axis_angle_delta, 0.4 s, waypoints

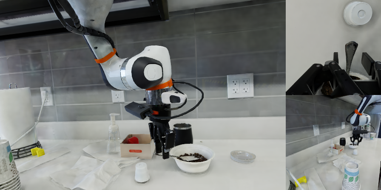R 502 -113 84, 0 0 -100, 63 77 0, 41. Camera -20 -329 342, 88 46 -11, 46 -89 -7

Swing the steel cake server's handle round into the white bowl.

position: 0.1 -0.1 5.3; rotation: -0.05 -0.15 0.99 0.5; gripper: 5.0
